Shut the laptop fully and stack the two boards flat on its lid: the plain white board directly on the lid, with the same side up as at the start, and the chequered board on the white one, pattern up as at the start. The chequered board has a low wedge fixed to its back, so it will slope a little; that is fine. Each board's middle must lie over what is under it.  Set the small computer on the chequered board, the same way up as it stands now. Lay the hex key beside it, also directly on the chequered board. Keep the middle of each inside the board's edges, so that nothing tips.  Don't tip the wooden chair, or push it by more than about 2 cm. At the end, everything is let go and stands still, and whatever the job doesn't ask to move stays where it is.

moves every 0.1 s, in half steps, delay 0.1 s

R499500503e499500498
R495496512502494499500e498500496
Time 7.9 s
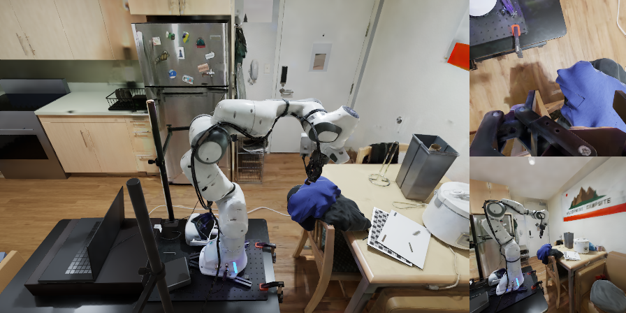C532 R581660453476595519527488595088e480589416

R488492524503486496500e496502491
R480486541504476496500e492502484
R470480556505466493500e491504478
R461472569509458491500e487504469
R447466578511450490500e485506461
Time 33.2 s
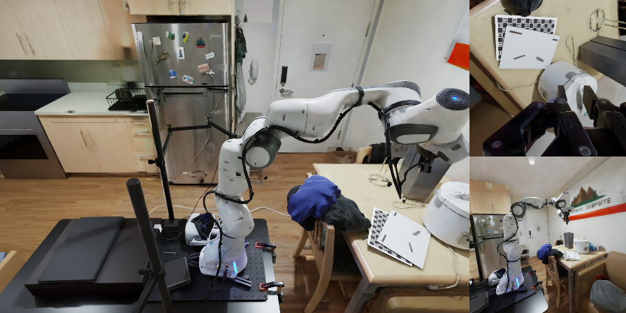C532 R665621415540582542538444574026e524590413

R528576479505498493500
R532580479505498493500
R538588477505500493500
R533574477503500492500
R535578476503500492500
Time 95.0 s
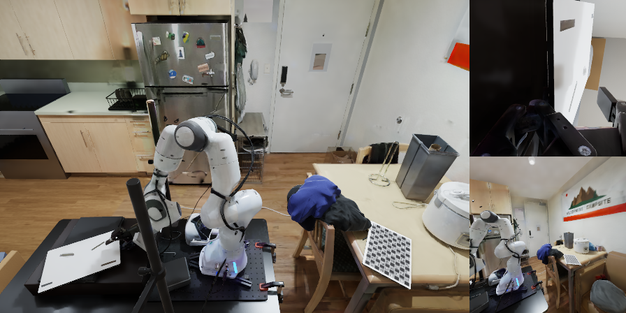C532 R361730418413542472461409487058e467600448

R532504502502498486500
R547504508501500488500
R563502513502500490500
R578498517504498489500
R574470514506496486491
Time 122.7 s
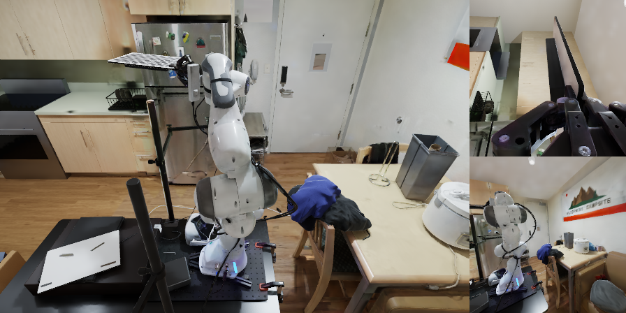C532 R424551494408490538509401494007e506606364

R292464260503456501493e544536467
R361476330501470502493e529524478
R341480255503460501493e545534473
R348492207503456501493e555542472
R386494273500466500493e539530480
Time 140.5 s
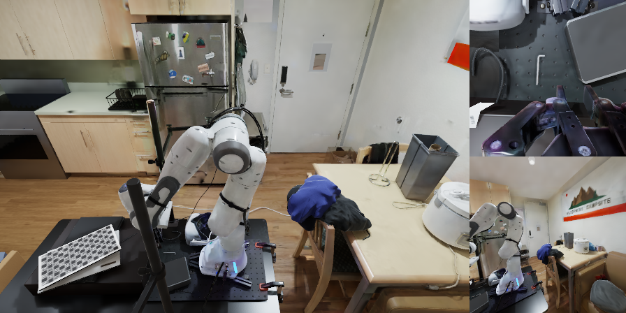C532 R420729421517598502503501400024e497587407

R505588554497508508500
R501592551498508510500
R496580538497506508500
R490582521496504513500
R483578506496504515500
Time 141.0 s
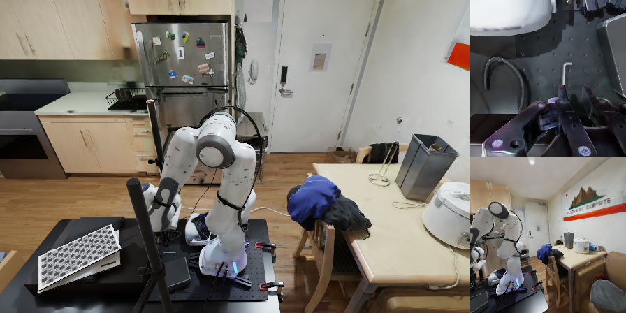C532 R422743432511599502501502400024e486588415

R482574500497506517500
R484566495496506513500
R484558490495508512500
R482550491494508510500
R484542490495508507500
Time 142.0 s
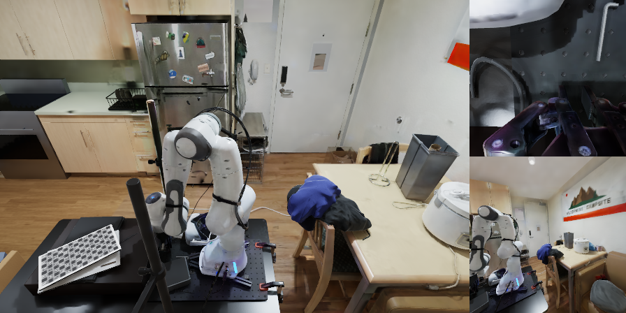C532 R421755433504600501501501400024e472592428

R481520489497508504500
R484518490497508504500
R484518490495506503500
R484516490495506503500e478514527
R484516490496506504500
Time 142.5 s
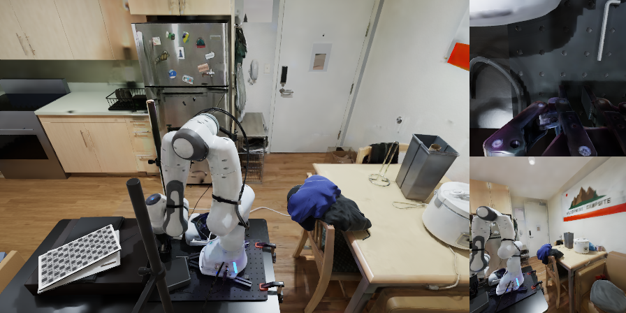C532 R421757433504600502501502400024e470593429

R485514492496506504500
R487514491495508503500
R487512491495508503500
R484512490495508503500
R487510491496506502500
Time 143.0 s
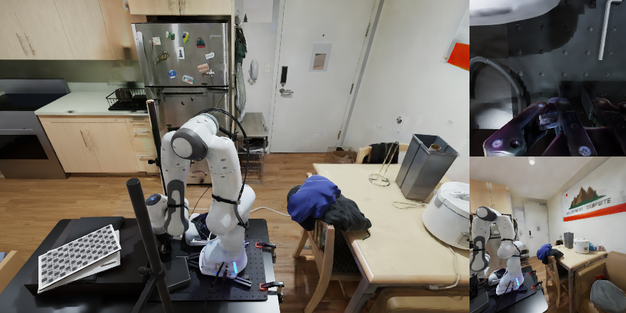C532 R420757432503600501500501400024e469593430

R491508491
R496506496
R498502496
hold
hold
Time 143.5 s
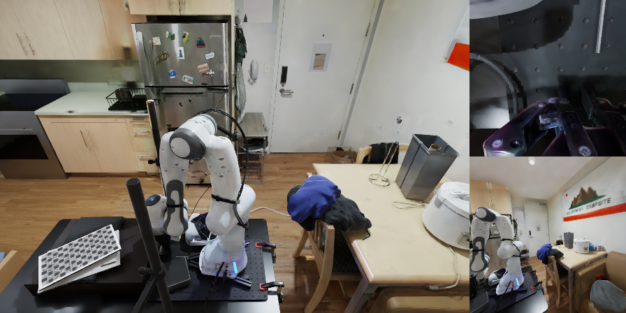C532 R419758432503600500498500400024e468594431

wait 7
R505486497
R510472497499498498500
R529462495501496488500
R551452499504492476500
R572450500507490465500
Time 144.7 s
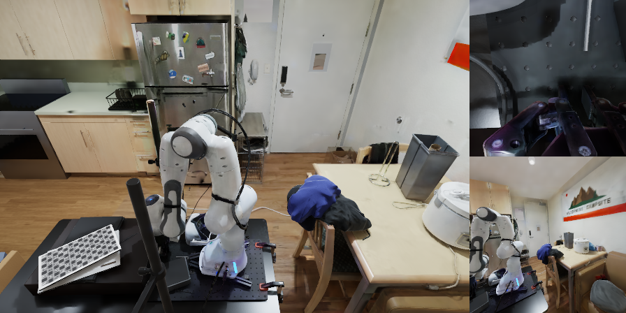C532 R420757428507600496498497400024e470593430

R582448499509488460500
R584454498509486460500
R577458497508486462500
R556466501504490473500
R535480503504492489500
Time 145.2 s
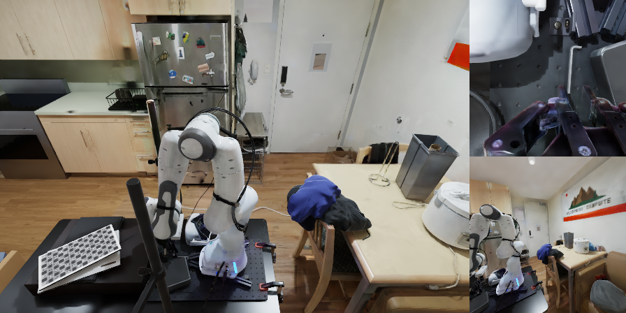C532 R434753425531595501505499400024e474591425

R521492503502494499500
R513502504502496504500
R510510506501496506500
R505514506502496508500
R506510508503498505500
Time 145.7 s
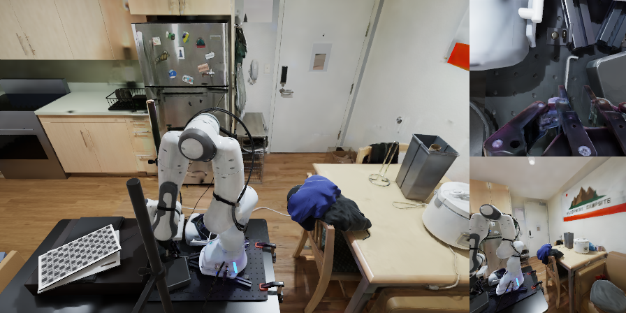C532 R434754424530595501507498400024e473591425

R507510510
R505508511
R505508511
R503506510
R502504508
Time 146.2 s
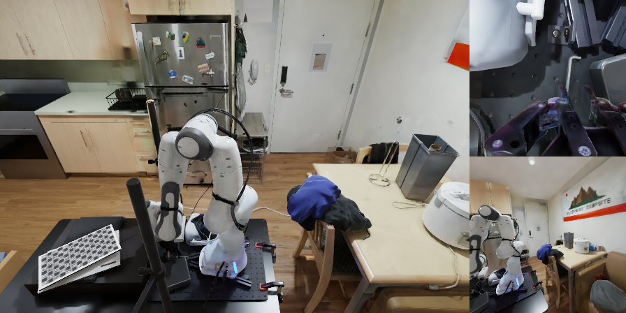C532 R435757424529596501508498400024e471592428

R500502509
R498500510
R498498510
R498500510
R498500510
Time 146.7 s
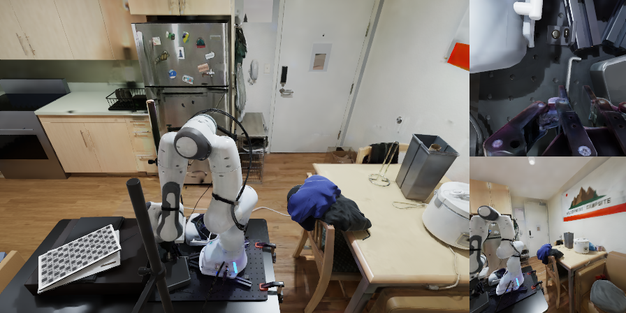C532 R435758424529596501508499400024e470593429

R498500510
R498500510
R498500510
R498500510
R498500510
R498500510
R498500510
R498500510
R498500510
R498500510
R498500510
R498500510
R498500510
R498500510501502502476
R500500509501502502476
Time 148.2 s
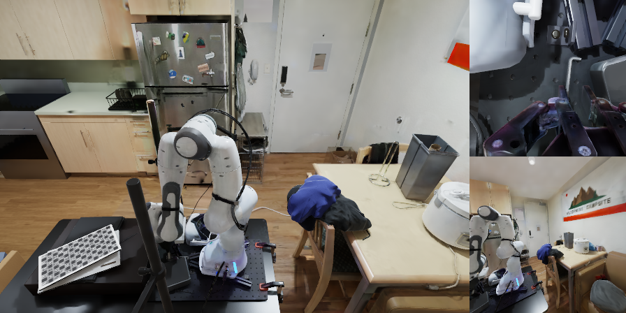C532 R435758424529596502508499400020e470593429

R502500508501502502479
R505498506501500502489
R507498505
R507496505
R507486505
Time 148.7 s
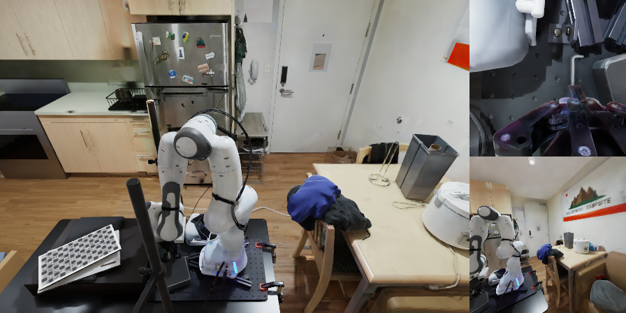C532 R435758424529596501507499400003e471593428

R507474505
R492452506501500506497
R477432512503500510497
R452408520506502517497
R435394526508502521497
R422386528508502525497
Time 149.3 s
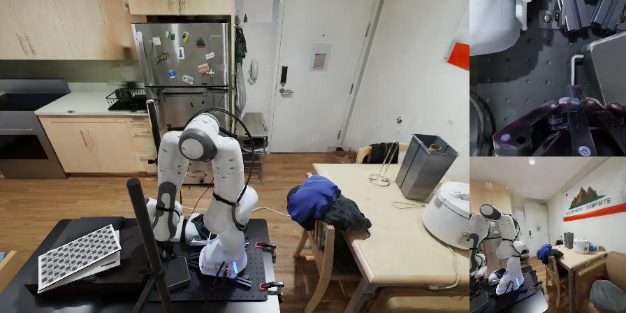C532 R425749423520598497503497400003e478590420

R418382523507502528497
R432396516507502523497
R447410511505500518497
R474436506503498510497
R492458506
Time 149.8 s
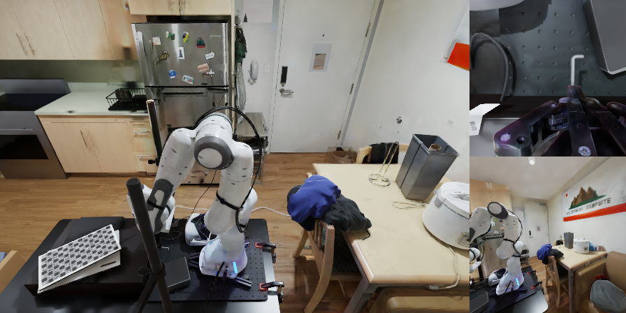C532 R413736425508600500501500400003e487588411

R504472504
R508478503
R508478503
R507478501
R505478502
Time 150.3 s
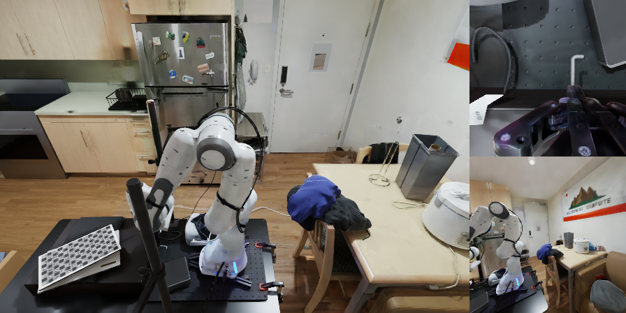C532 R413735425508600499502499400003e490587409

R504482503
R504488503
R504496503
R505502502
R505506502
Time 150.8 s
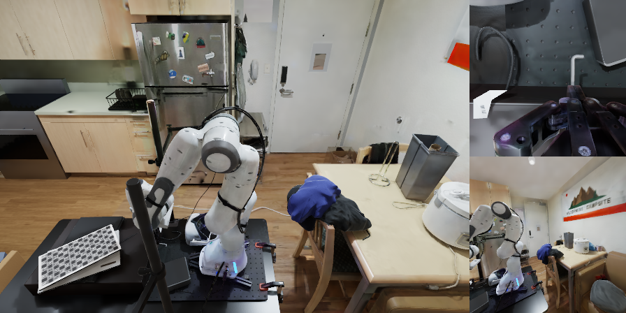C532 R413732425507600500503500400003e492587407

R504508500
R502506499
R497504499
R496502500
R496502500
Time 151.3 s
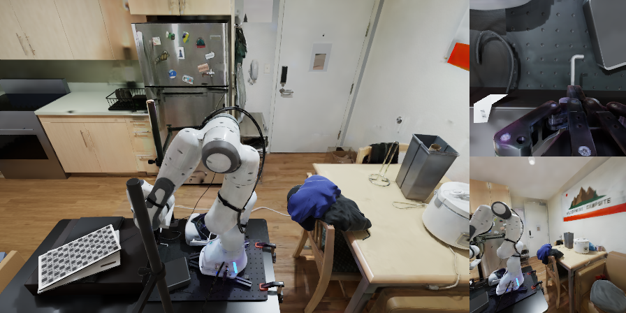C532 R414732425508600500502500400003e493587407

R496502500
R496502500
R476482496
R454462494
R424432491
R406408487
R402414487499504494497
R403430490499508489497
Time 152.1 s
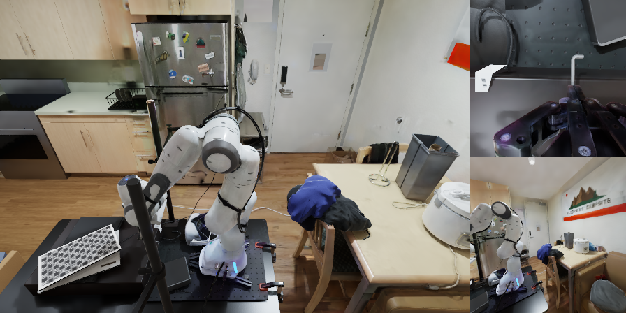C532 R401722423505600499503499400003e491587408

R409450492500510487497
R407476493497512481497
R402492491496512479497
R394502490495514478497
R416508493495512480497
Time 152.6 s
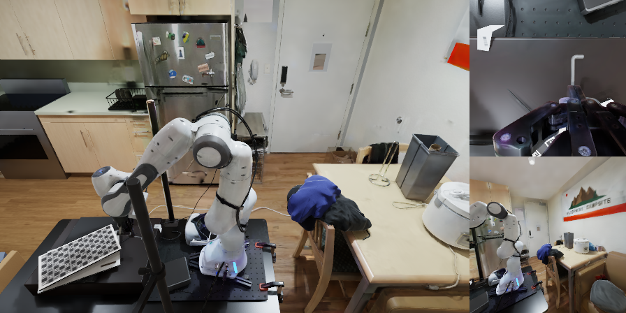C532 R386714421511599498499498400003e482589415

R414510494495512480497
R410508494496514479497
R400504492498514479497
R419504494498512483497
R415514496498512483497
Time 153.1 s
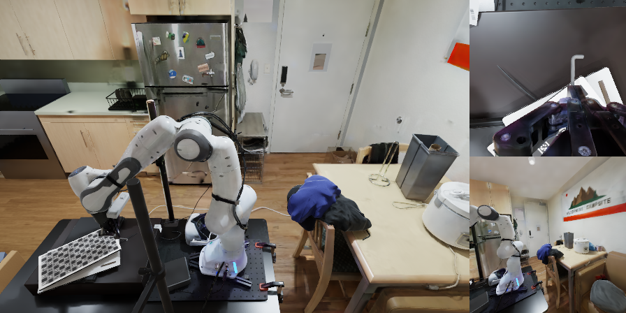C532 R371714418520598493494494400003e466595427

R413524501500512482497
R426524504501510484497
R431538505503508487497
R440550510504508489497
R453554513505506493497
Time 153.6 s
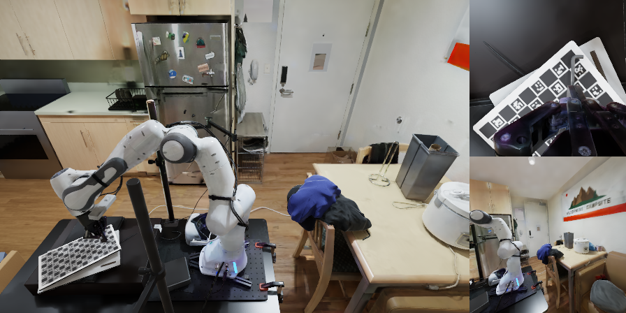C532 R359717416525596489491491401003e453604434

R464552513505506493497
R476542514508506494497e462544526
R485530514509506496497e472534525
R491518513507506496497
R495508512504506496497
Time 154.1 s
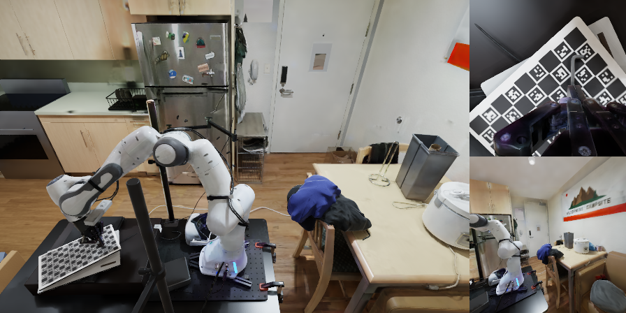C532 R355724416526596490490492401003e446610436

R498504514505506497518
R499504516505506497518
R501504515507504496516
R503502510504504496507
R503474505
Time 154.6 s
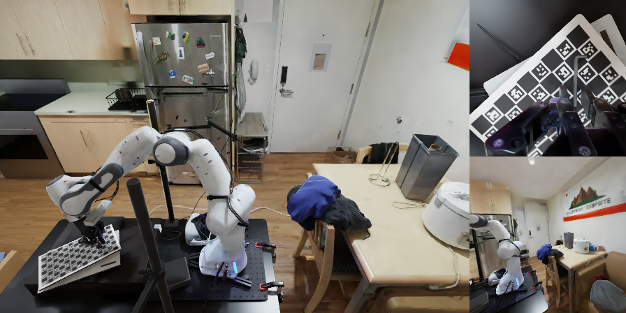C532 R355724418527596491488494401021e446610438

R503444501
R527446504500496500500
R556458505501490502500
R586474506500484504491
R611484507500480504491
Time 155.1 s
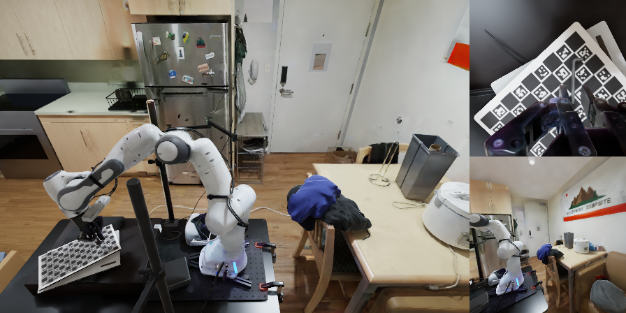C532 R358718418528596492491494401018e450607438

R613490506498480505494
R616490509499480507494
R619492510500478509494
R620492511500478509495
R623496512501478511500
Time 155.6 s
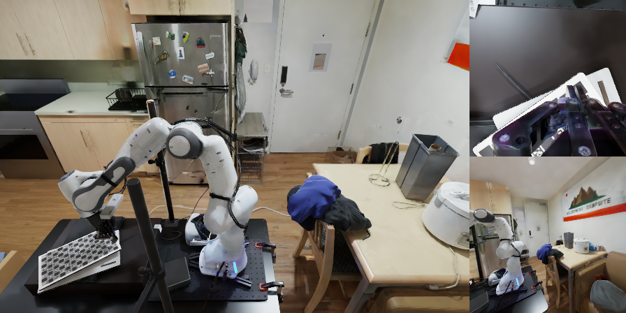C532 R375717418529596493503492400006e462598433

R622498515501478511500
R616502518502480513500
R615508520502482513490
R612516522504482513495
R607520522504482513500
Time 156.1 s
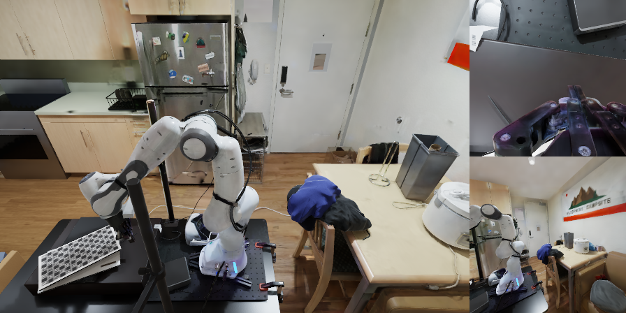C532 R394719418528596495516490402000e476590421

R603526522504482513500
R599528524504484513500
R590528524504486513500
R569518521504488513500
R556514519503490514500
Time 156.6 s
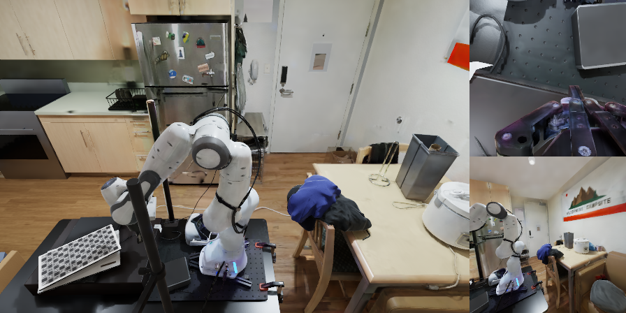C532 R411726420527596498525490404000e486588410

R545510518503490514500
R539508516502492513500
R535506516502492513500
R530504514502494513500
R522502513502494513500
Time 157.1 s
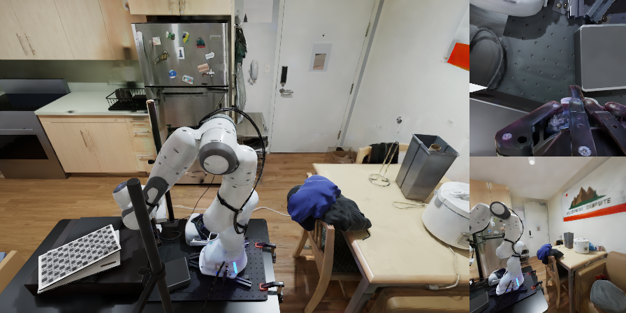C532 R419729421526597499529491405000e491588405

R518500513502496513500
R517500512500496513500
R515500512499496512500
R515500512499496512500
R508496512501496511500
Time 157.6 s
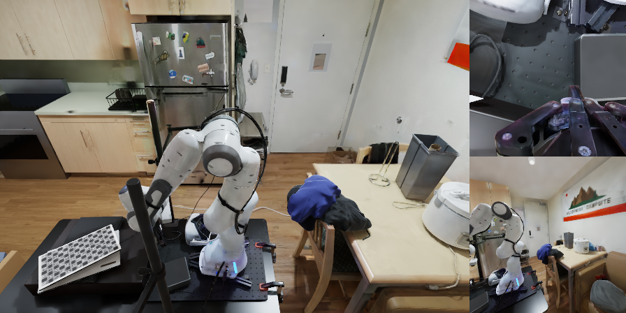C532 R423731421525597499531491406000e493588403

R503494510501498511500
R500494509501498511500
R498492510501498511500
R498494510501498511500
R497494508501498511500
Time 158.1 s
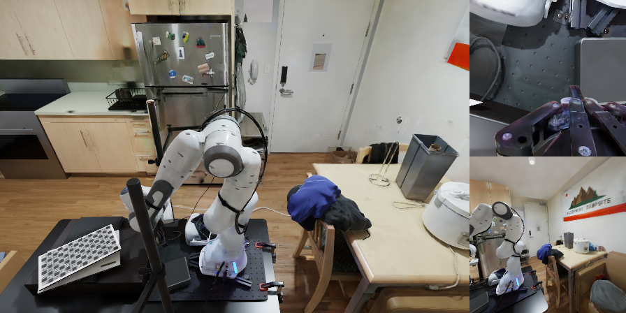C532 R423731421524597500532492406000e495588402

R500494509500500509500
R501494506501500506500
R500496504
hold
hold
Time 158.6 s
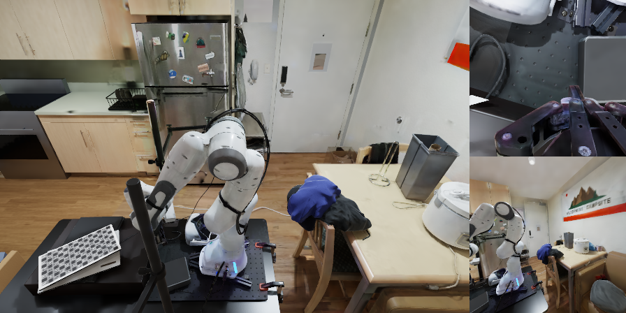C532 R423730423520598501533494406000e497588400

hold
hold
hold
hold
hold
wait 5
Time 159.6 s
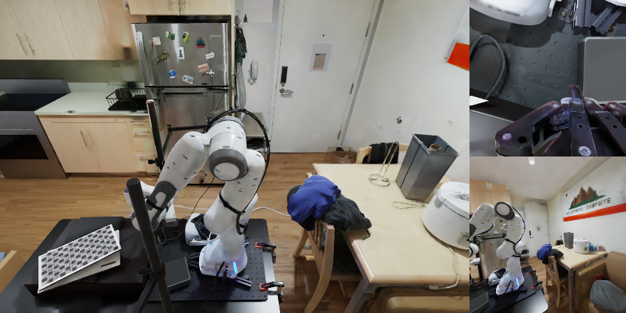C532 R423730422521598500533493406000e497588400

hold
R496498500
hold
hold
hold
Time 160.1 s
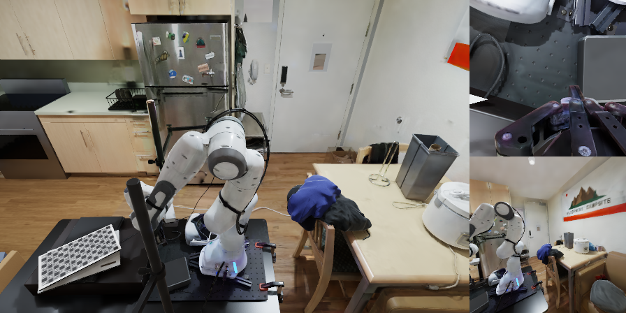C532 R423730422521598500533493406000e495588402

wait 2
R517522503506498495500
R532544502512498487500
R547566505518498482500
R556584505521496478500
R547574501516498483500
R537574497512498487500
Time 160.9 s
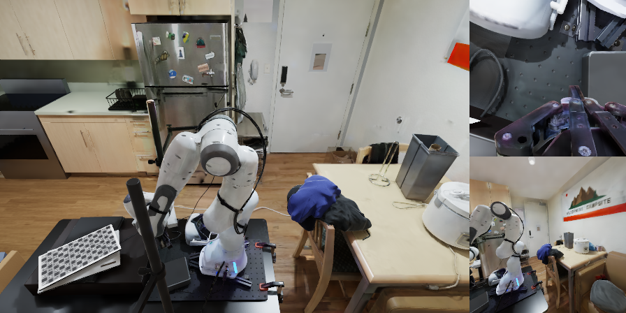C532 R430739424530595509534498406000e488588407

R525576496509500491500
R516578496506500495500
R508582489
R501572484
R496560484
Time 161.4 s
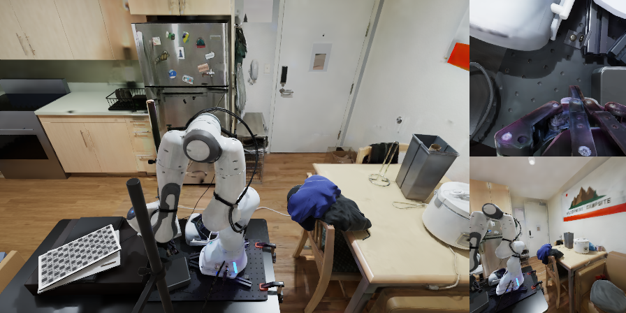C532 R434751425534593514535502406000e475591423

R496540484
R498524483
R499510480
R501502479
R503498474504496503500
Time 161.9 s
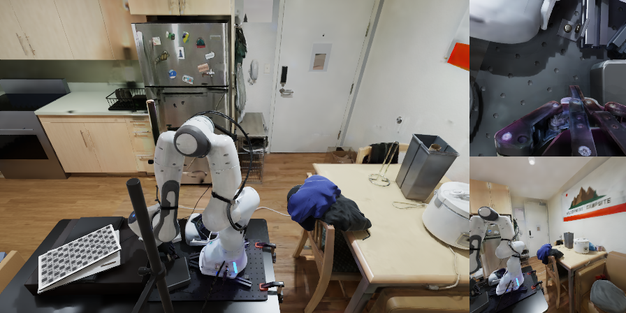C532 R434756422535593510533498406000e468594433

R503496470
R504494464
R506494459
R507492456
R509492451
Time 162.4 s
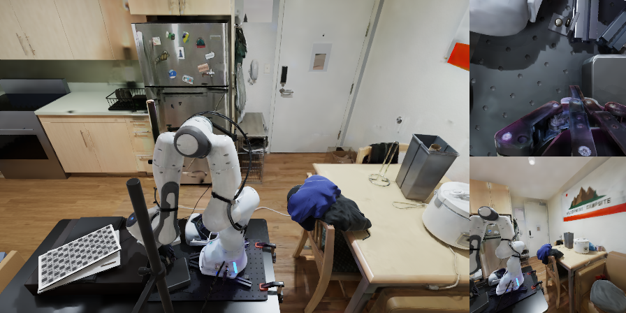C532 R433756418534593511535498406000e468594431

R510490448
R510490448
R511490450
R512490452
R512490453507502501500
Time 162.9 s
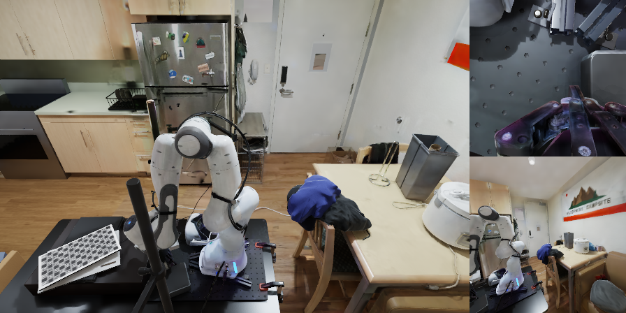C532 R433755411534593510535497406000e467594429

R511490454507502501500
R511490454
R512488453
R512488453
R511488454
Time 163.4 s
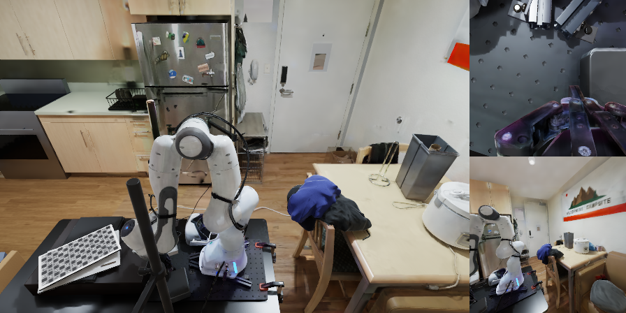C532 R433754403534594510534498406000e467594427

R511488454
R511488454
R512488453
R511488454
R512490461
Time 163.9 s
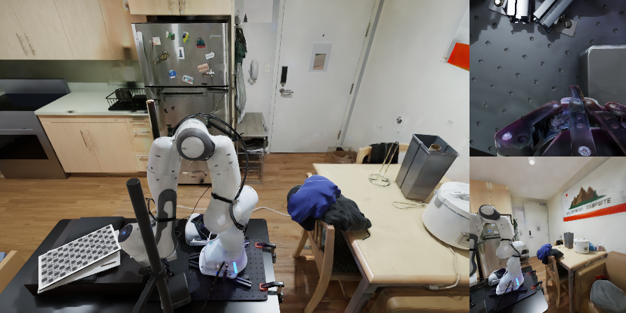C532 R433753398533594510534498406000e467594425

R512490465
R513492473
R514492479
R511480490
R508468498
